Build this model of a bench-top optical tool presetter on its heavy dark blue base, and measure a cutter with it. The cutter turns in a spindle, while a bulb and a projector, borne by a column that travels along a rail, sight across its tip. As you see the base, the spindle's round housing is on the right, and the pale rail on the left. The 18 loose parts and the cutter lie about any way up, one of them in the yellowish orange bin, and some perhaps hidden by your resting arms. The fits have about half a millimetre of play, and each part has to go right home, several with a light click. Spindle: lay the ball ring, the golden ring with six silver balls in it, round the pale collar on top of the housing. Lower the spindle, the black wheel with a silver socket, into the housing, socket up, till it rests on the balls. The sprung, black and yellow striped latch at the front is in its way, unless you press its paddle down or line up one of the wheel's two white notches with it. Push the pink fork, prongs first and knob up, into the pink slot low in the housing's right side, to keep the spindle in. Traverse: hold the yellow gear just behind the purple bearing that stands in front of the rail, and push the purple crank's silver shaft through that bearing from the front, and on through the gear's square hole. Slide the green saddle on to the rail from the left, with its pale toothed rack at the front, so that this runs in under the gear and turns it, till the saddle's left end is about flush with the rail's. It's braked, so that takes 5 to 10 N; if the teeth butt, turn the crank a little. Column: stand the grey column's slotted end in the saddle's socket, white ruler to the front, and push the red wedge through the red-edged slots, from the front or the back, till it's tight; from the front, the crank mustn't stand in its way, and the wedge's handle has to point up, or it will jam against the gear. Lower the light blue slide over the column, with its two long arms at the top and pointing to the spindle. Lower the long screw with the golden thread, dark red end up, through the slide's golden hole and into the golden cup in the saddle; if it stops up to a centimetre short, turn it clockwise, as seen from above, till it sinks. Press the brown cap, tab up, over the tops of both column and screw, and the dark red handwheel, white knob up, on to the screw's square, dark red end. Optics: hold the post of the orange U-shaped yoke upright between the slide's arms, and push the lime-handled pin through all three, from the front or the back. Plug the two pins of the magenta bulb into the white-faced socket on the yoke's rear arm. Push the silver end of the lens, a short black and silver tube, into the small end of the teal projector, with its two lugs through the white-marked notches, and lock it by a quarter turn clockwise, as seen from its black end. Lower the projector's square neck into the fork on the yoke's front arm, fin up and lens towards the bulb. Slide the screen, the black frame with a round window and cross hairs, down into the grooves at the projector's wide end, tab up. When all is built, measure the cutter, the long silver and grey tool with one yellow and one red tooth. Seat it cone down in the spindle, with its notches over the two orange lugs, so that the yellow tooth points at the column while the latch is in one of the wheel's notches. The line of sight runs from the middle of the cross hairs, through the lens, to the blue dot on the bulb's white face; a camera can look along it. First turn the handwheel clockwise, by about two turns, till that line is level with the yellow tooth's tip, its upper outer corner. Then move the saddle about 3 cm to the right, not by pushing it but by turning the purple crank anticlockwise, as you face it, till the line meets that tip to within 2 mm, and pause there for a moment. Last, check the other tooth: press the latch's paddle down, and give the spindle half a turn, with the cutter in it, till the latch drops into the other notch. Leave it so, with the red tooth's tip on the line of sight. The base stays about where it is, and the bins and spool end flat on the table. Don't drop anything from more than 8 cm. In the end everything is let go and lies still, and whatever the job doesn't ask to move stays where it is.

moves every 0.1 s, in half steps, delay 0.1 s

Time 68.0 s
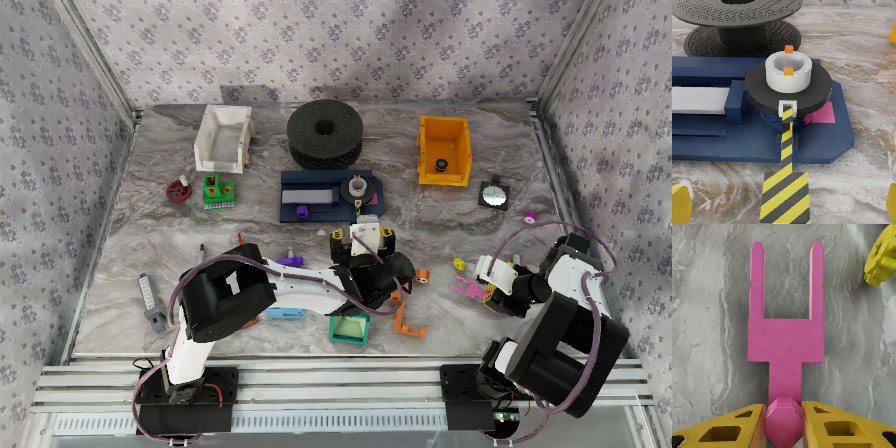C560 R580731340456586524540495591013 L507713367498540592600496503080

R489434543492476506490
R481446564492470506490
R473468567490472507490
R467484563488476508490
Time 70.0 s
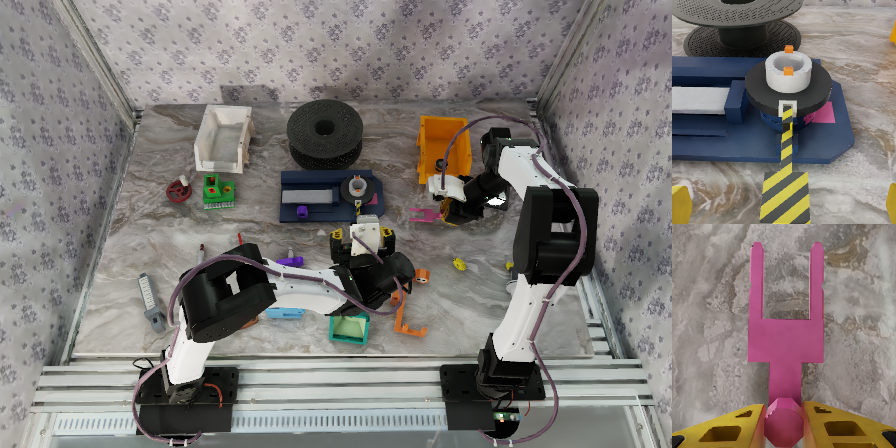C560 R557726389449586503500497600013 L507713367498540592600496503080

R451526547495496502490
R450526545495496502490
R453524546495496502490
R448526550496496502490
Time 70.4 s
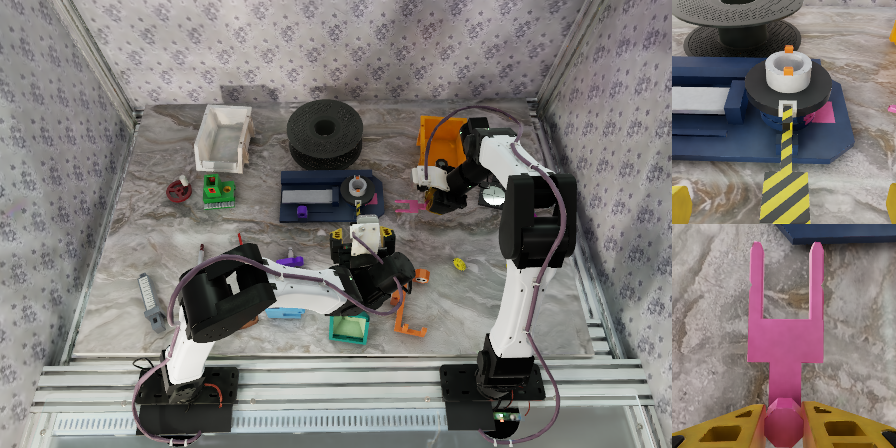C560 R549728398448586501496496600013 L507713367498540592600496503080

R454528530492496501490
R461526520490498502490
R467522519492498501490
R470520516489500501490
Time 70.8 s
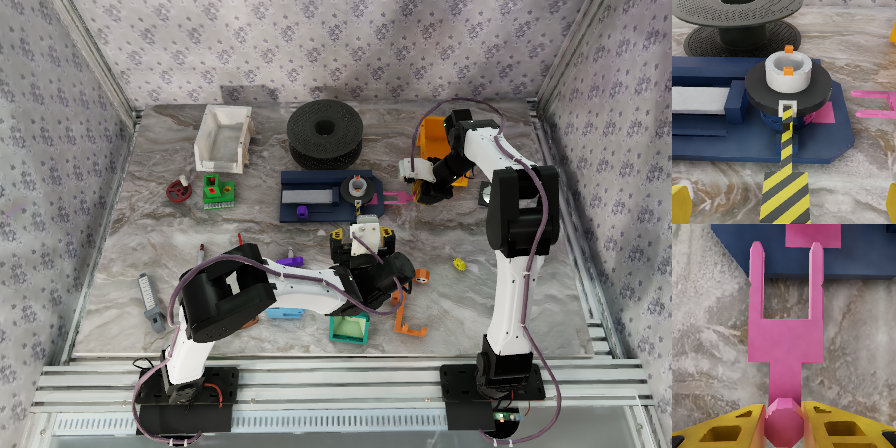C560 R544730404448585501493494600013 L507713367498540592600496503080

R471522509489500501490
R475522503487500501490
R477522497487500500490
R476520496487500500490
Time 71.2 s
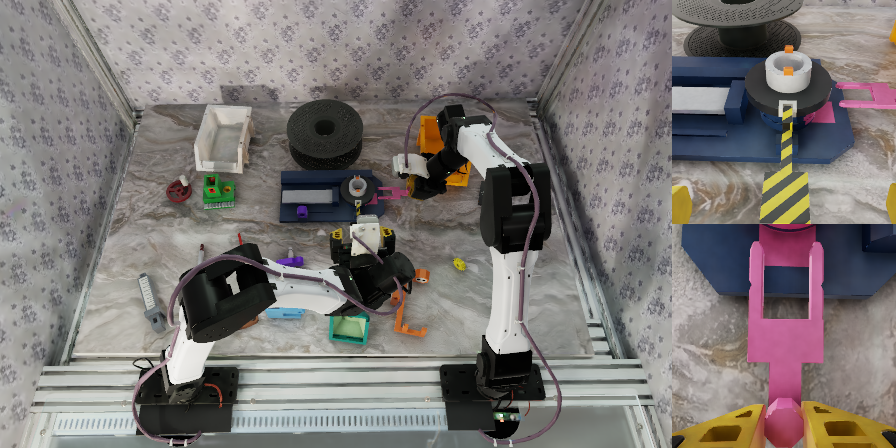C560 R541731407448585501492494599013 L507713367498540592600496503080

R473520495487500500490
R473520495487500500490
R480522494488500499490
R485522491488500499490
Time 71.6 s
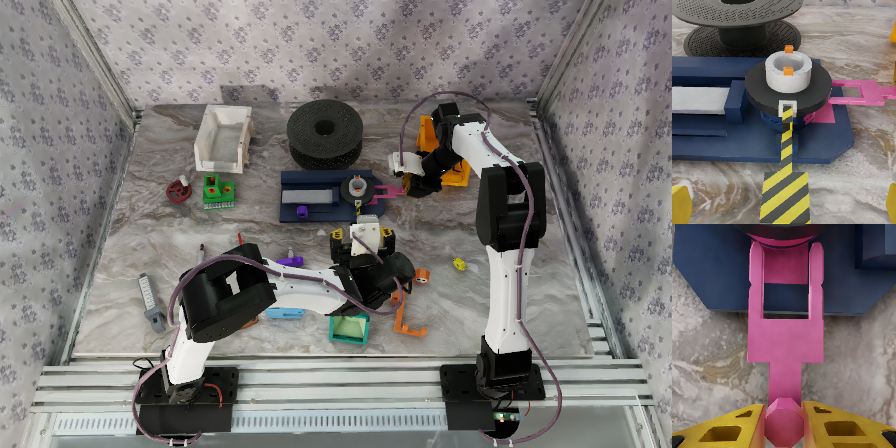C560 R538731408448585500491494599013 L507713367498540592600496503080

R491520489488502499490
R491522491488502499490
R491520491488502499490
R491520491489500501490
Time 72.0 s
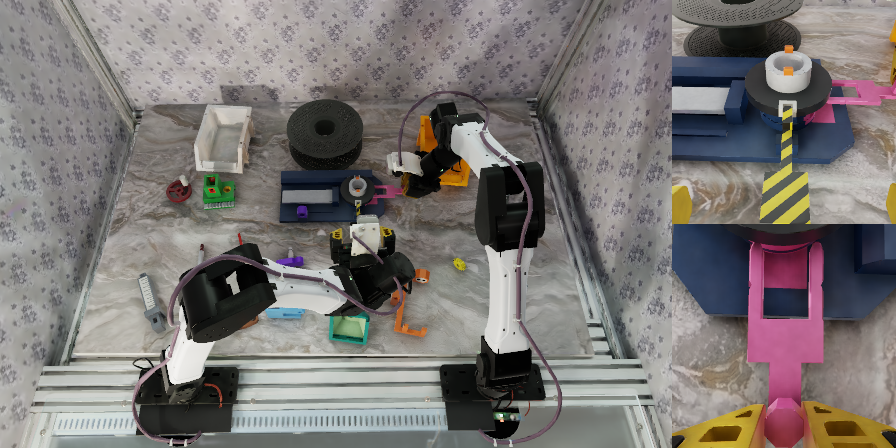C560 R538731407448585500492495600013 L507713367498540592600496503080

R493518490491500500490
R494510492494500501490
R497502497
hold
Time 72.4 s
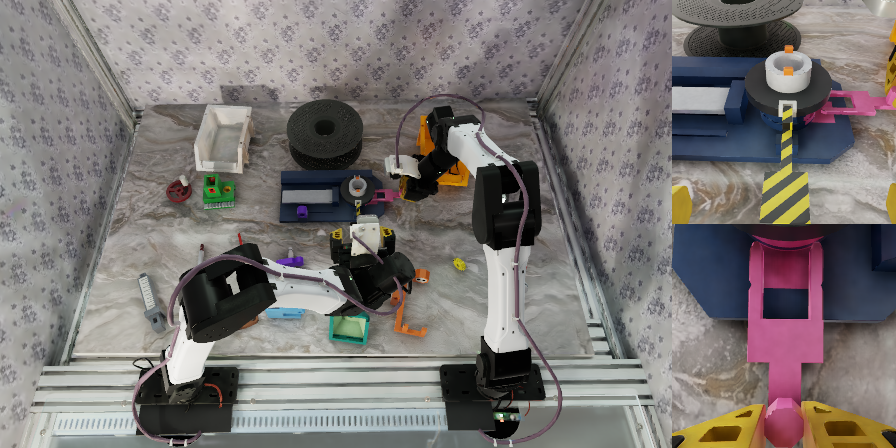C560 R537734406448585497492499600013 L507713367498540592600496503080

hold
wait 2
R498502501501500497490
R495502502502502495490
R495502504
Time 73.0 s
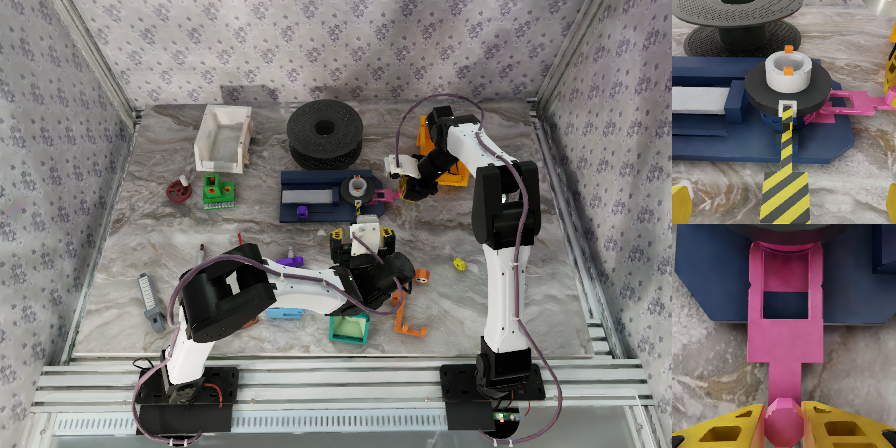C560 R536734406447585496492499600013 L507713367498540592600496503080

R498502505
R502502505
R505502506
R502502505
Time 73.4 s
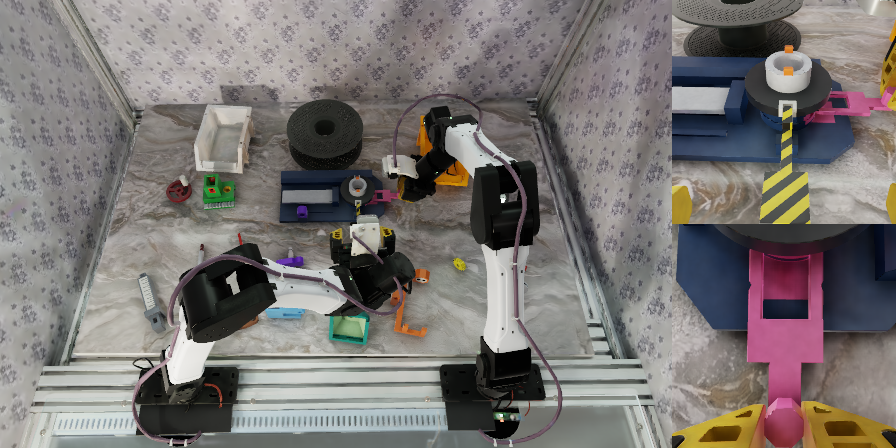C560 R536734406448585496493500600013 L507713367498540592600496503080

R504502505
R503502507
R505500506
R502500505
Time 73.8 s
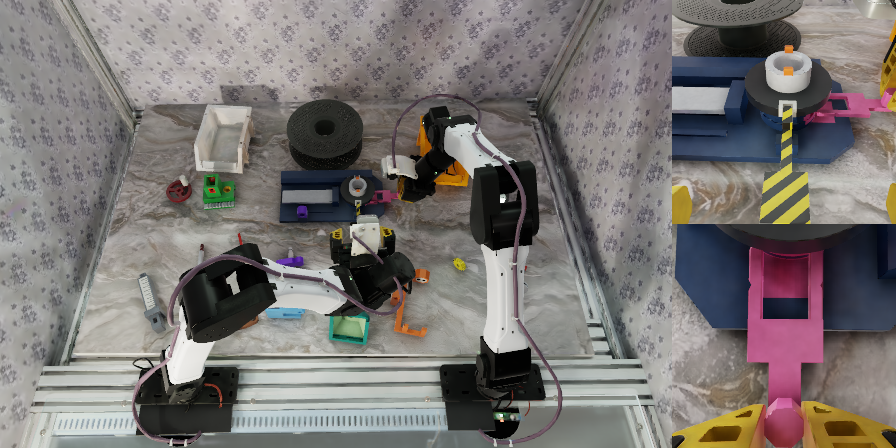C560 R536734406449586496492500600013 L507713367498540592600496503080

R502498505
R502498504
hold
hold
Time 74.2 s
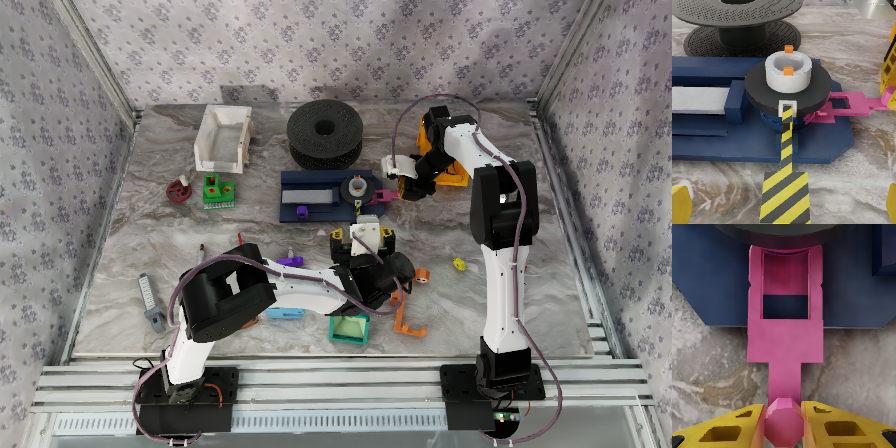C560 R536734407450586497492499600013 L507713367498540592600496503080

hold
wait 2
R498498496
R495498498
R493498499
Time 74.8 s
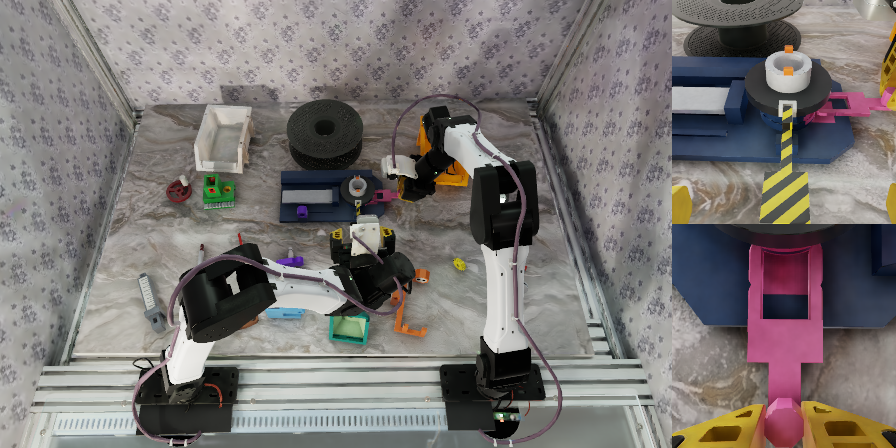C560 R536735406450586497492499600013 L507713367498540592600496503080

R488496499
R488496499
R490496498
R493496499
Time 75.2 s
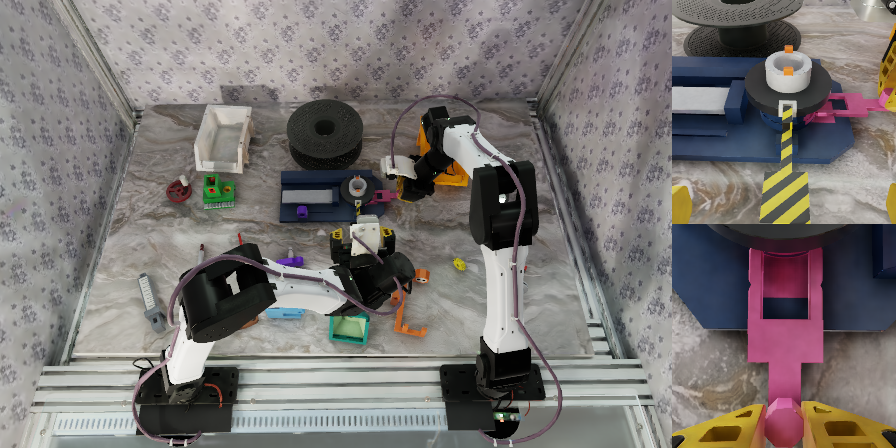C560 R536735406450586497493499600013 L507713367498540592600496503080

R493496499
R493496499
R494496501
R494494501
R494494501
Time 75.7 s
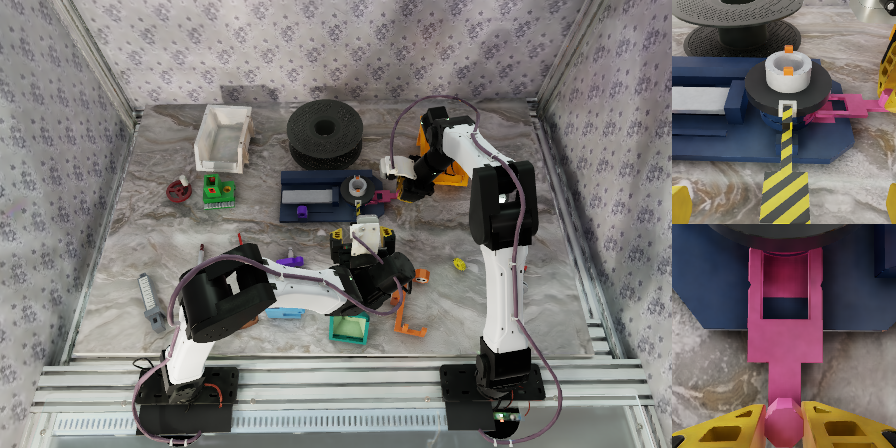C560 R536735406450587497493499600013 L507713367498540592600496503080

R494494501
R496494500
R496494500
R494494501
R496496500
R496496500
R496496500
R496496500
R496496500
R496496500
R496496500
R496496500
R496496500
R496496500
R496496500
R496496500
R496496500
R496496500
R496496500
R496496500
R496496500
R497496499
R497496499
R497496499
R497496499
R494496501
R491496500
R489498501
R485498500
R487498500
R486498498
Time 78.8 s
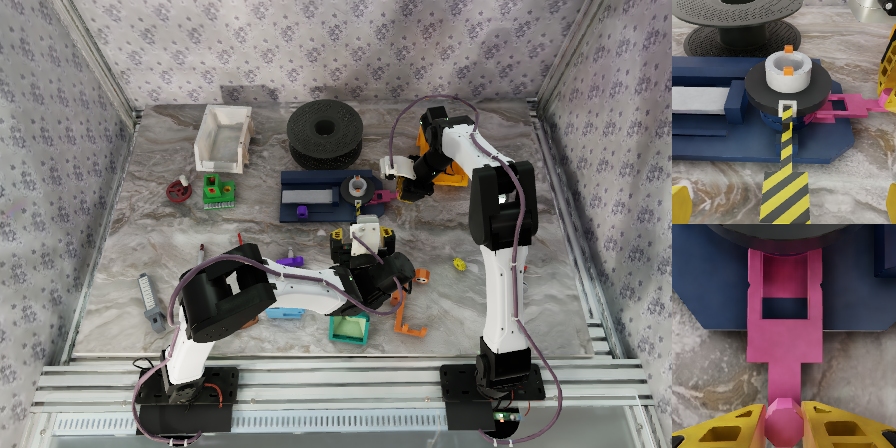C560 R536734406451587498493499600013 L507713367498540592600496503080

R486498498
R486498498
R486500498
R486500498
R486500498
R486500498
R486500498
R486500498
R488500497
R486500498
R486500498
R491498500
R496496500500500504490
R500496500
R503496501501500506490
R503496501501500506490
R503496501501500506490
R498498501
R495498502500502504490
R494500501
R496500500496500502490
R495500498499498503490
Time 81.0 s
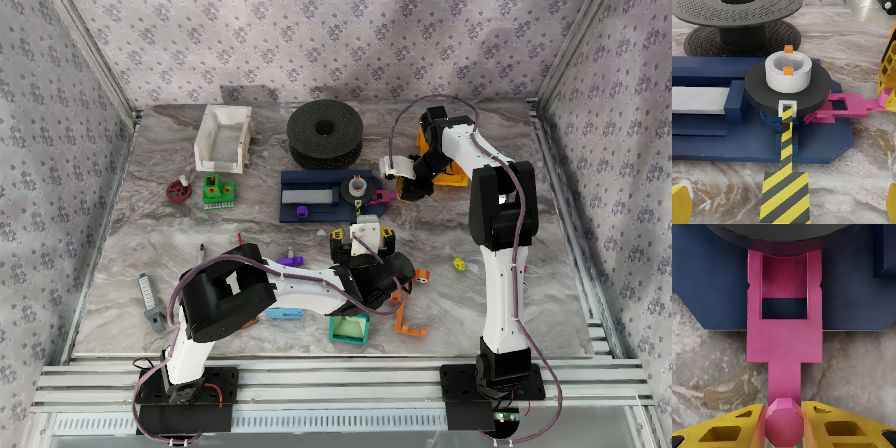C560 R536734406451587498494499600013 L507713367498540592600496503080

R495498498504498505490
R496498502502498505490
R497496499499498507490
R496496502496498506490
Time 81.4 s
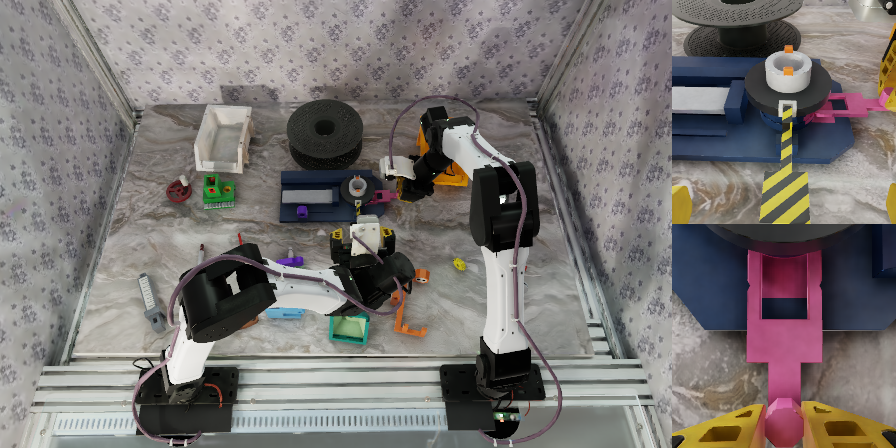C560 R536734406451587499494498600013 L507713367498540592600496503080

R497496503494500507490
R495496504499500507490
R495496504503500507490
R495500502501500506490
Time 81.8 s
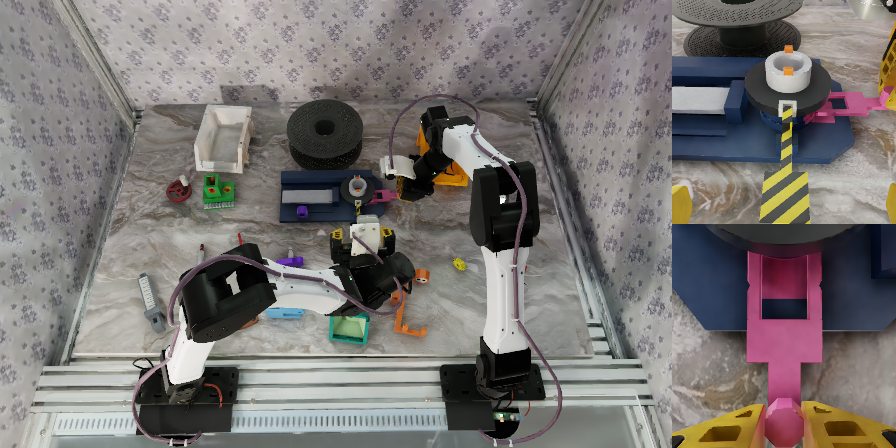C560 R536734406451587499494498600013 L507713367498540592600496503080

R496502500497500503490
R494504501
R504506505
R504506505
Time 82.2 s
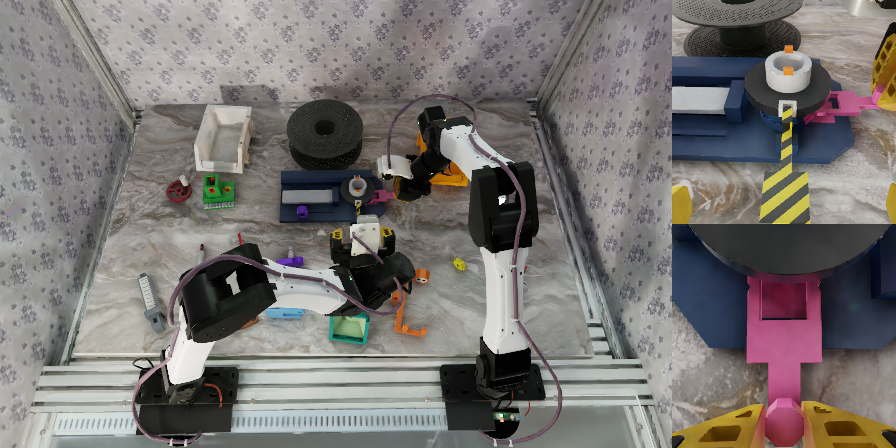C560 R533733406449586499493497600013 L507713367498540592600496503080

R502506505
R501506506
R500506504
R501506506
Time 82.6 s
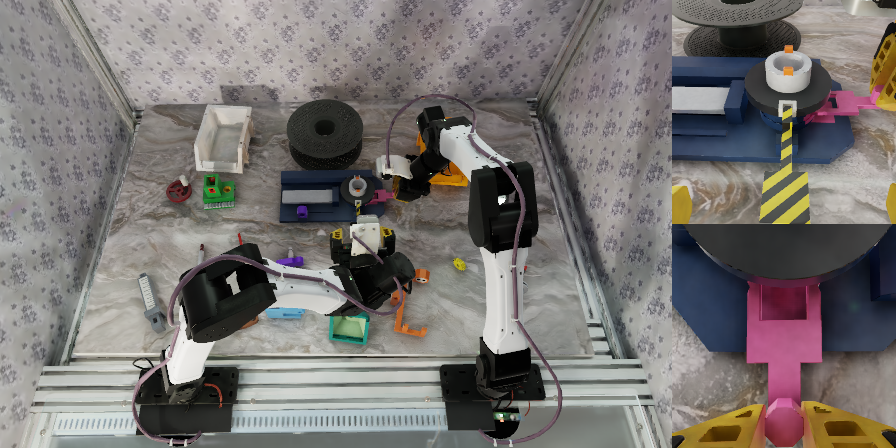C560 R533733406449586499494498600013 L507713367498540592600496503080

R502506505
R502506505
R502506505
R504506505
R504506505
R504506505
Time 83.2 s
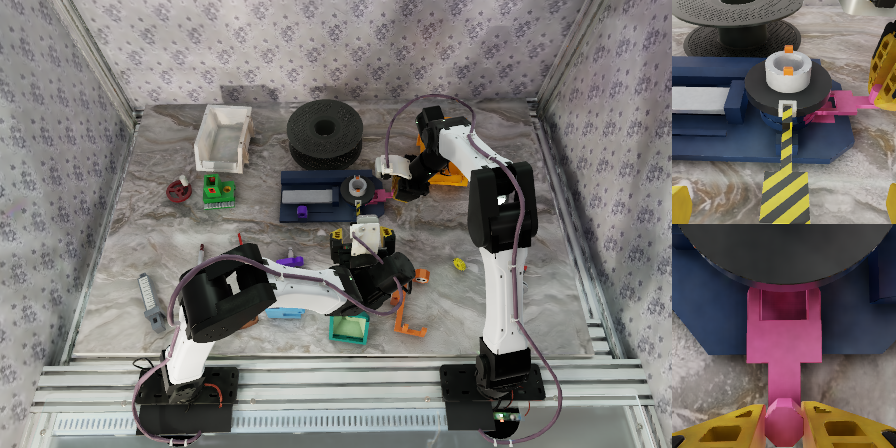C560 R532733406449586499494498600013 L507713367498540592600496503080

R504506505
R504506505
R506506504
R505506502
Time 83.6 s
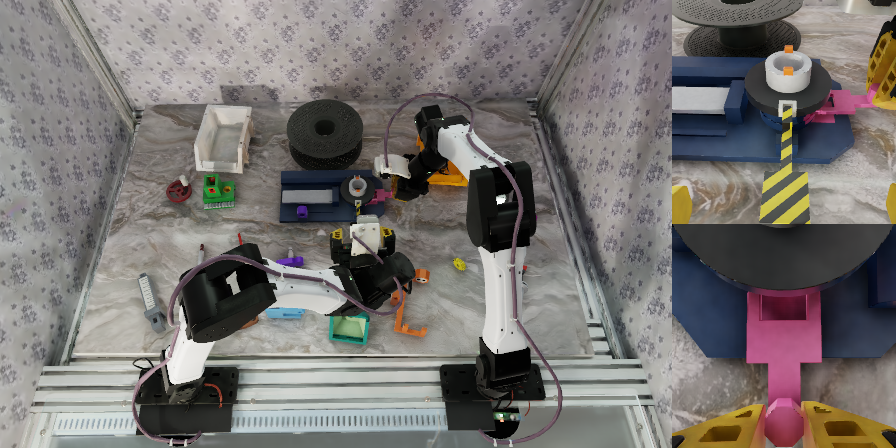C560 R532733406450586498494498600013 L507713367498540592600496503080

R507506501
R507506501
R498506501500500500508
R490506502
R483506501
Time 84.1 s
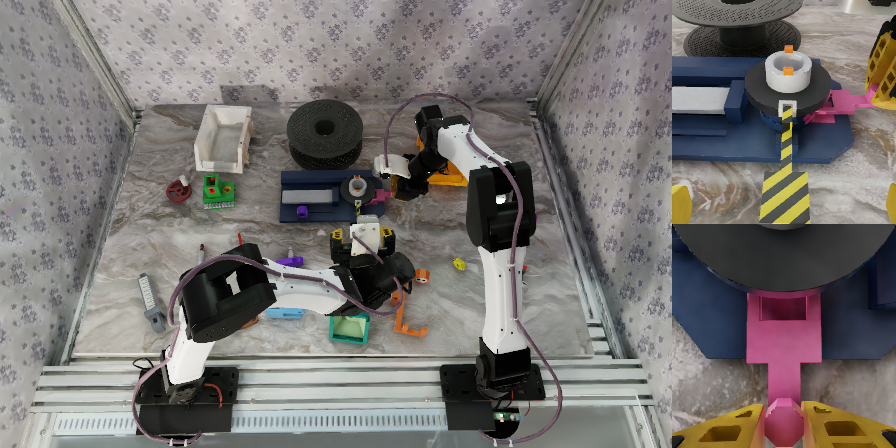C560 R531733406448586498493498600014 L507713367498540592600496503080

R478508501
R473508499
R466508498
R462508498
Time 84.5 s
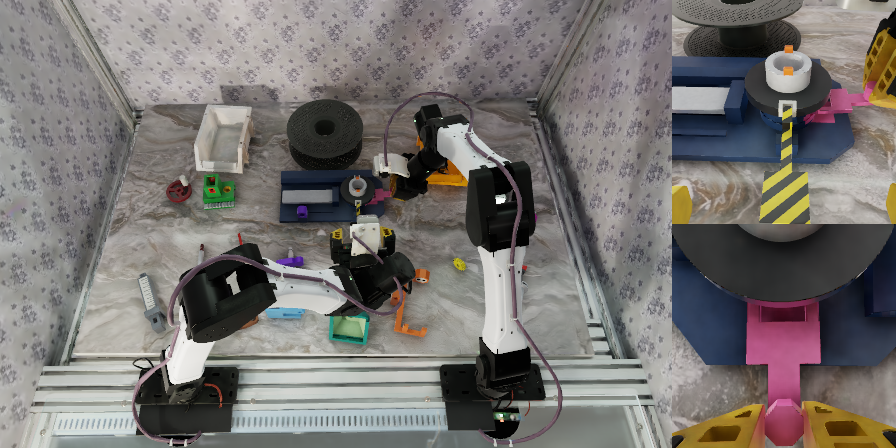C560 R531733407448586498494498600014 L507713367498540592600496503080

R457508498
R454508497
R451508498
R448510497
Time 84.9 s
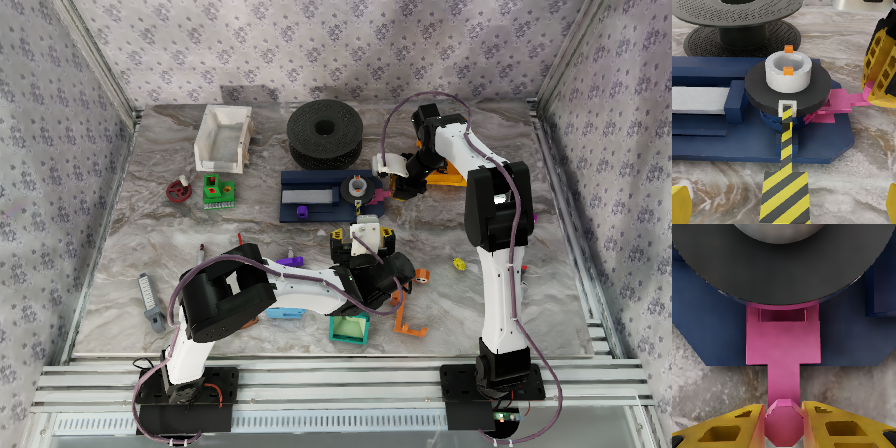C560 R531733407451587498494499600014 L507713367498540592600496503080

R446508496
R442508498
R439508497
R437508498501498506500
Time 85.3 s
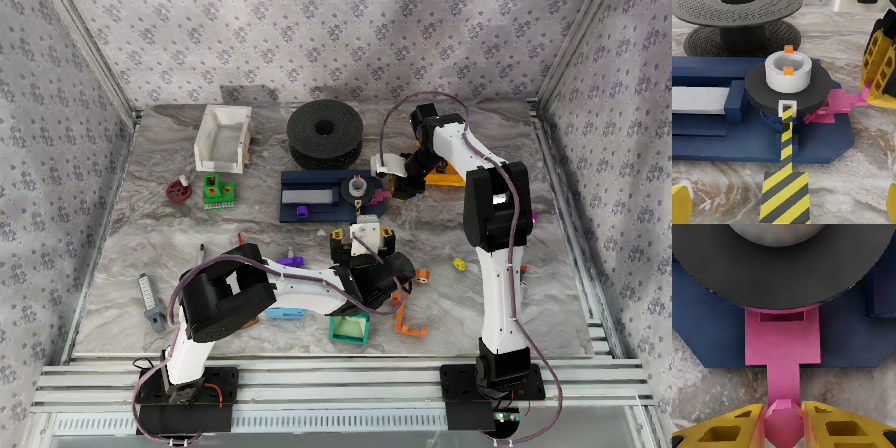C560 R530733407452588498494499600014 L507713367498540592600496503080

R441508496501498506500
R448506497501498506500
R457504498501500506500
R460504499501500506500
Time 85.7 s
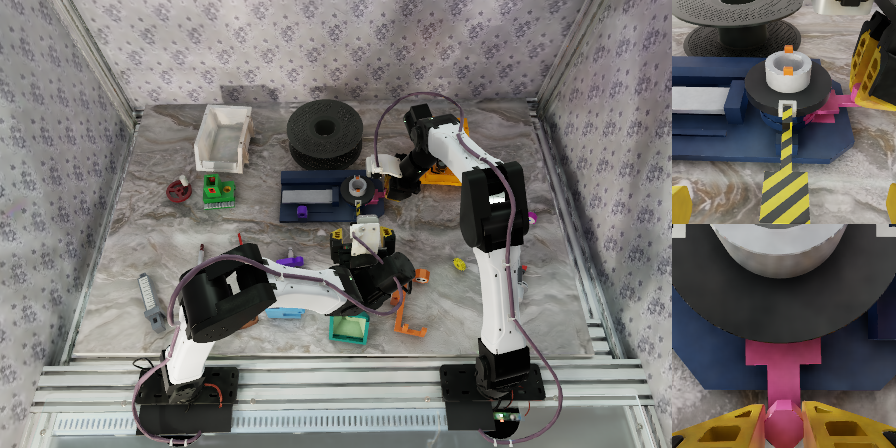C560 R528733406452587498494499600014 L507713367498540592600496503080

R460506499501500506500
R462506498
R462504498501498506500
R462504498501498506500
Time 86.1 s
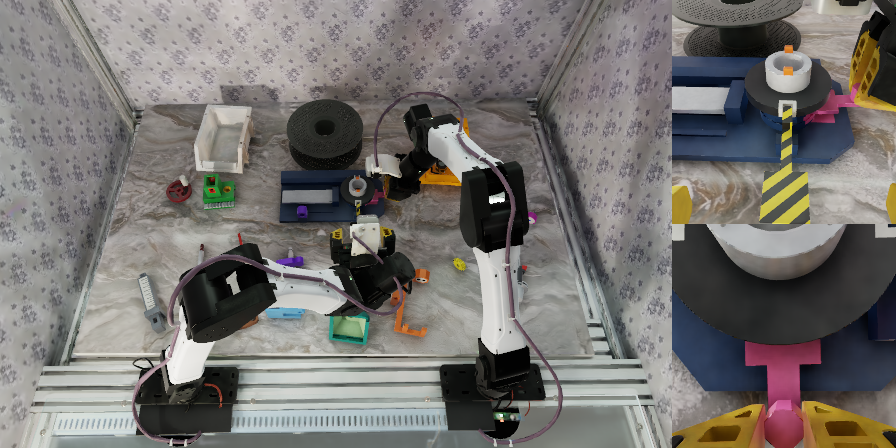C560 R528733406452587498494499600014 L507713367498540592600496503080

R462504498501498506500
R462504498501498506500
R462504498502498505500
R462504498501498506500
R462506498501498506500
R462506498501498506500
R462504498502498505500
R469504499501500508490
R478504499501500508490
R485504500500500509490
R489504501501502511490
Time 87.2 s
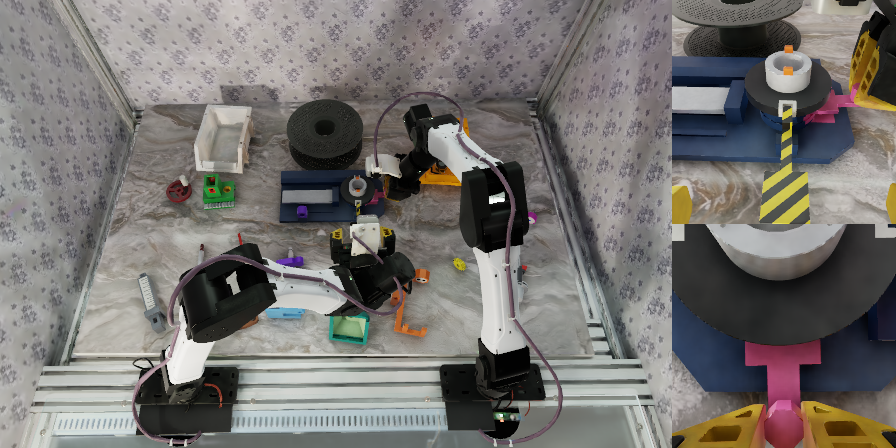C560 R528733406452587498494499600013 L507713367498540592600496503080

R496504500501502511490
R502504499499502512490
R497504499501504511490
R496504500499504507490
R497504497498504505490
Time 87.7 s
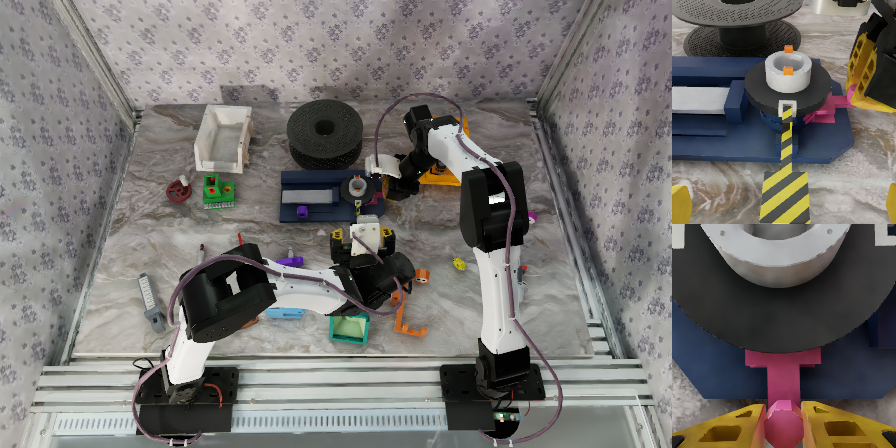C560 R526734406449586498494499600013 L507713367498540592600496503080

R498504496496502502490
R497502497
R492500497500500504490
R492500497
R489500496502502505490
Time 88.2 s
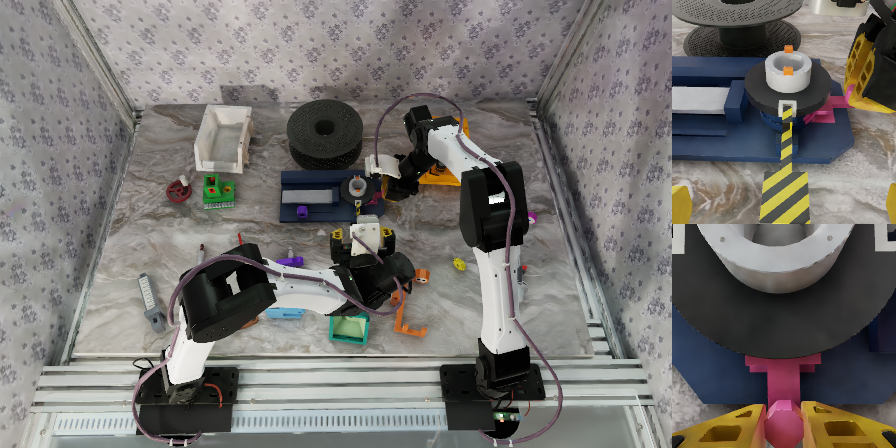C560 R526734406448586498494499600013 L507713367498540592600496503080

R488500497500502504490
R488500497498504505490
R488500497
R486500498501502502490
R484500499
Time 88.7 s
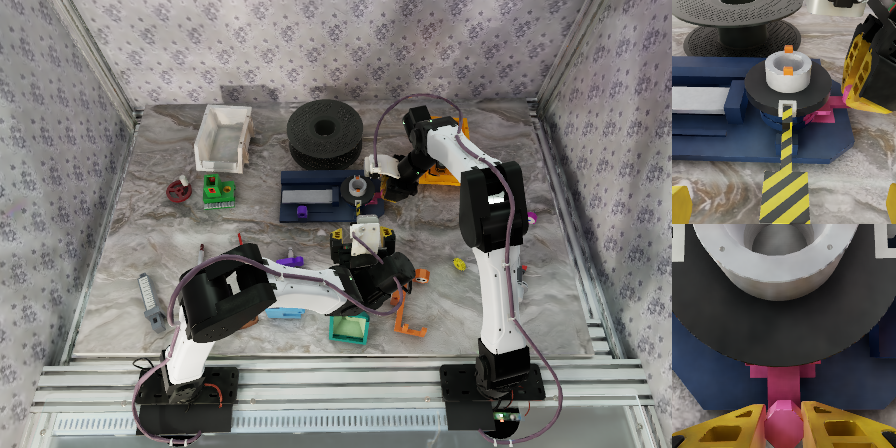C560 R525734406448585498495499600013 L507713367498540592600496503080

R482500499
R481500498
R479500498
R484500499
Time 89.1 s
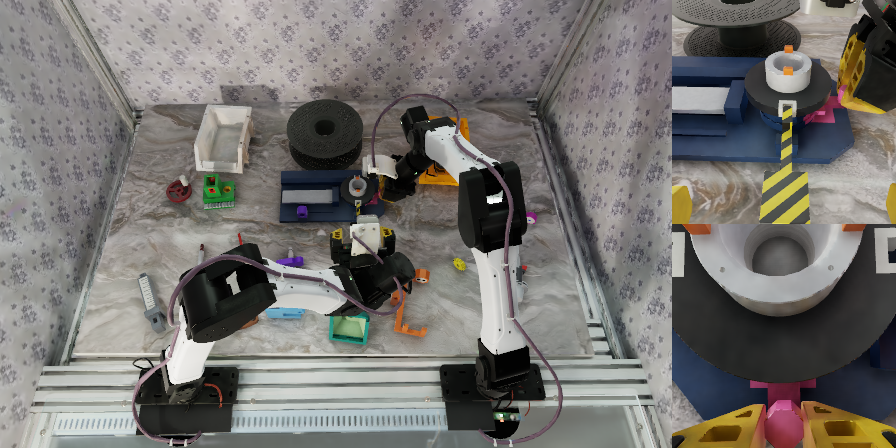C560 R524734406448585498495499600013 L507713367498540592600496503080

R487500500
R491500500
R491500500
R491500500
R491500500
R491500500
R491500500
R491500500
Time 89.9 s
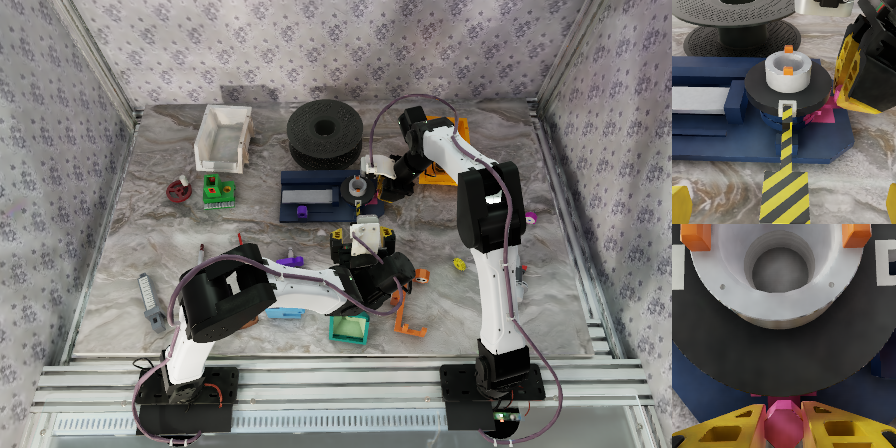C560 R523734406448585498495499600013 L507713367498540592600496503080

R493500499
R493500499
R493500499
R493500499
R498500501500500500490 L491492500496500500500
R503500503 L484484499493498499500
R503500501500500500525 L470482492485498500500
R503500501500500500525 L459476488479498497500
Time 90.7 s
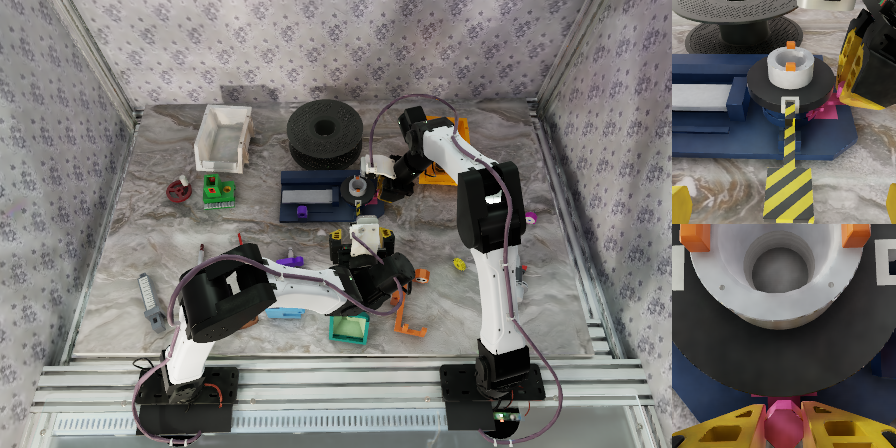C560 R523734406447584498495500600018 L506714367497542591600499504080

R510496502499502498519 L443474482473496493500
R531496506499504492500 L427480476465496492500
R536486506499504492500 L408500472456494496500
R541478503499502492500 L396518464450494501500
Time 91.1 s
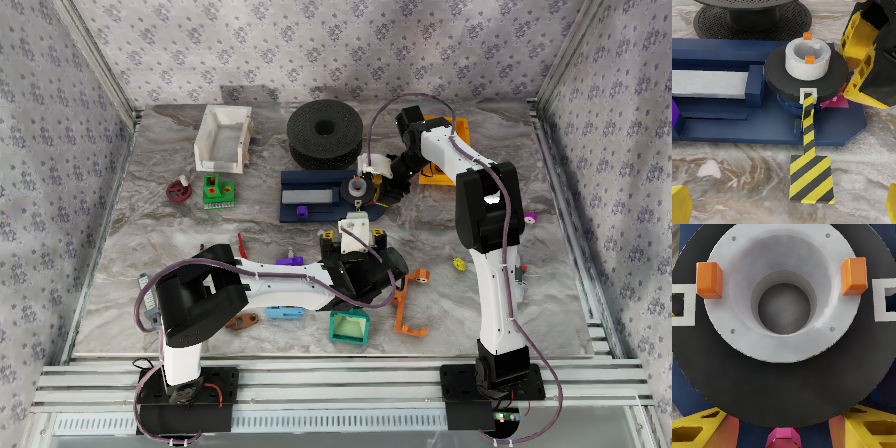C560 R520732406444583498495499600037 L499709364499554584600494505080

R549470502499502492500 L393528459446494503500
R554462504501502493500 L393536454444494502500
R552468503500504491500 L420530464459494501500
R561458499504514489507 L423532461459496501500
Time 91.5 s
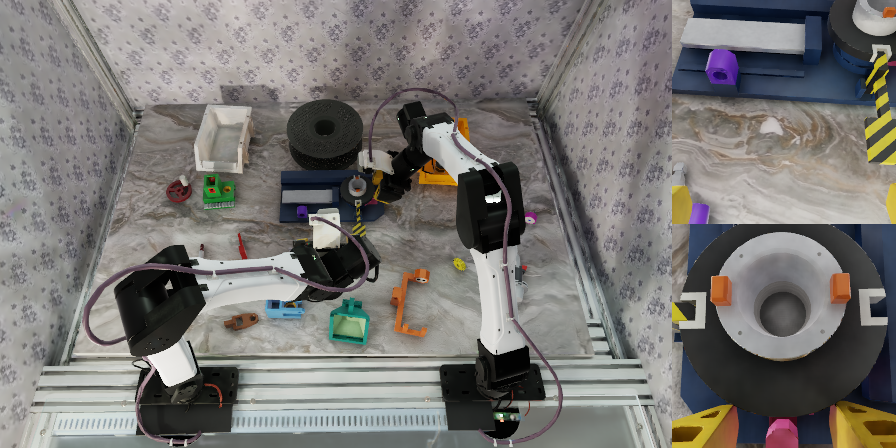C560 R520729406443582497494500600037 L486712360497571570599495509080

R571442496506522489507 L420536460456496500500
R573444495508522488500 L429528464462496500500
R579436490508532488508 L429528464464496499500
R591440487508544488508 L432534461462496498500
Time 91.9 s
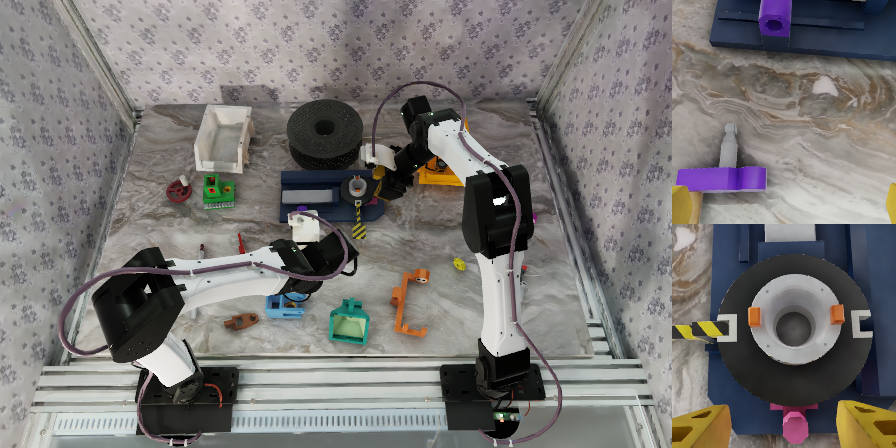C560 R521719403439580503500497600049 L476717357496583556599496512080

R592462489504540485500 L440530466469498499500
R593452493508546488508 L452530471473498499500
R595450492510550489508 L463532473478502499500
R603452475509556491511 L472524478482502499500
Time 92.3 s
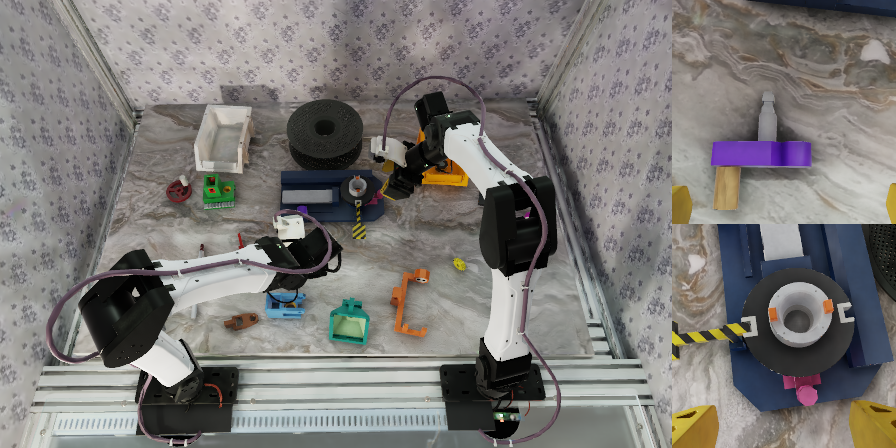C560 R526710398438577513516495599060 L470722354495589545599498515080

R605444474512560492508 L477512484489502501500
R603446475513562494511 L489500490495502498500
R601456476514564496508 L490498492
R600470474512564497511 L490496492
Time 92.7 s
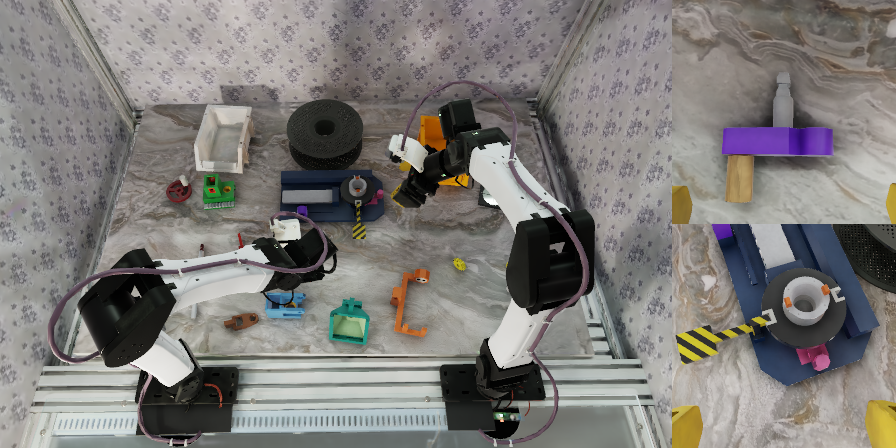C560 R532699391436572528533493594072 L469724353495590543599498515080

R600478474510566498508 L490496493
R601482476511566499500 L491496495
R601486476513568500500 L492498497
R598492475514568502500 L492502497
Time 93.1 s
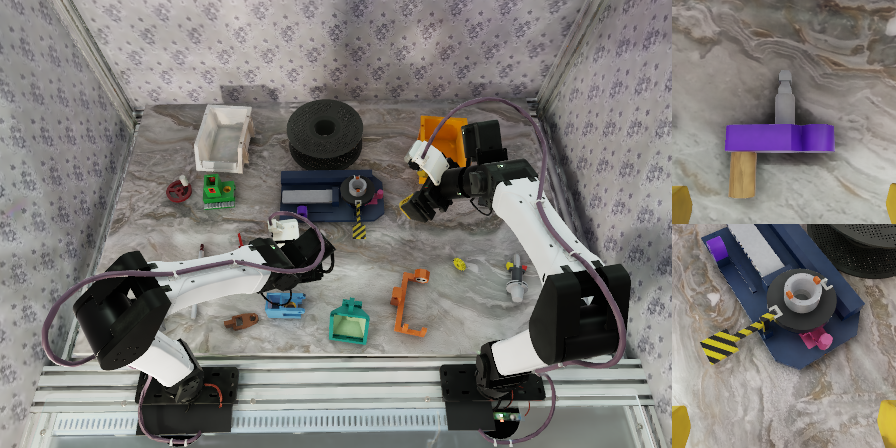C560 R539694381437565543552495585079 L468723353496590543599497515080

R596498478512566503500 L494502496
R585502499510556498500 L497502497
R583508504510554498500
R581514505510552498500
